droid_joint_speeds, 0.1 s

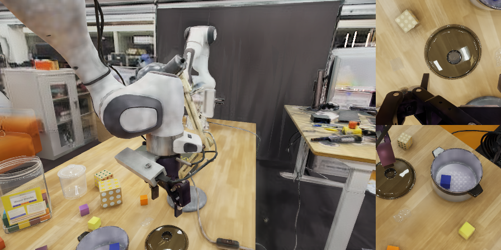R joints -10 26 -11 -126 12 152 -18, 518 -203 129, 0 1 -100, 24 97 1, 88. Camera 145 -470 504, 83 46 -31, 49 -87 2

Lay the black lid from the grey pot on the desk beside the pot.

[0.00, 0.02, 0.00, 0.00, 0.00, 0.03, -0.01, 0.00]
